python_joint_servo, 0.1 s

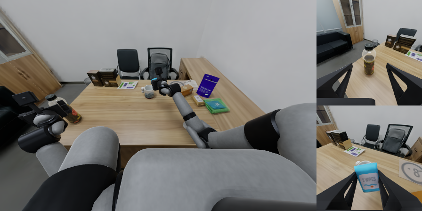R joints -12 -5 -27 -103 7 43 4, 656 87 192, 84 45 -32, 47 -88 -1, 49. L joints 25 13 70 -142 37 52 -1, 349 580 231, 73 66 -21, 67 -74 0, 88. Torso joints 602. Base. Camera 63 61 553, 69 0 -72, 1 -100 1
right.servo_j([-0.205, -0.087, -0.473, -1.798, 0.119, 0.751, 0.065])
right.gripper.move(0.049)
left.servo_j([0.440, 0.224, 1.218, -2.480, 0.645, 0.908, -0.022])
left.gripper.move(0.088)
torso.move(0.602)
base.move(0.000, 0.000, 0.000)

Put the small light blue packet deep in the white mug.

right.servo_j([-0.260, -0.207, -0.445, -1.603, 0.036, 0.681, -0.003])
right.gripper.move(0.006)
left.gripper.move(0.089)
